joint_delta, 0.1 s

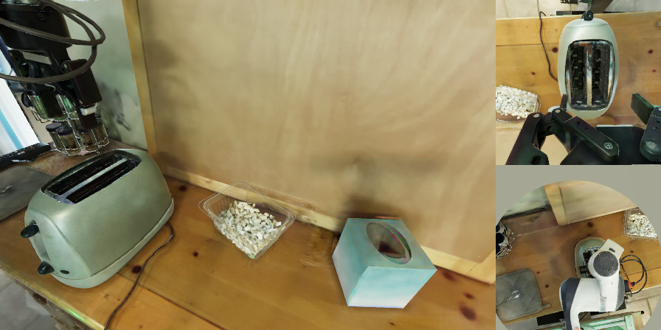R joints -2 -34 -11 -134 -6 99 -11, 354 -104 291, -1 1 -100, -3 100 1, 87. Camera 163 -522 466, 75 35 -56, 45 -89 5

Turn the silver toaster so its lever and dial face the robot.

done
